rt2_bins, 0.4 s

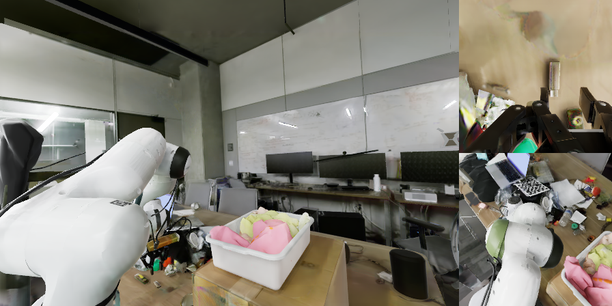R 439 476 79, 1 0 -100, -98 21 -1, 36. Camera -89 -382 616, 81 58 1, 58 -81 -6

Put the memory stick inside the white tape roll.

0 128 129 128 128 128 128 151
